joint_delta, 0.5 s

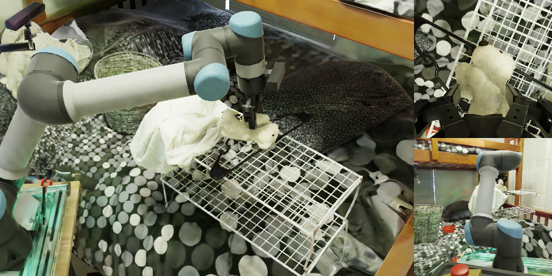R joints -175 -57 47 -89 -90 24, 743 196 449, 16 1 -99, -33 -94 -6, 62. Camera 614 -713 1168, -1 75 -66, 100 1 0

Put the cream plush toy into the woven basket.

R548576374617352539501
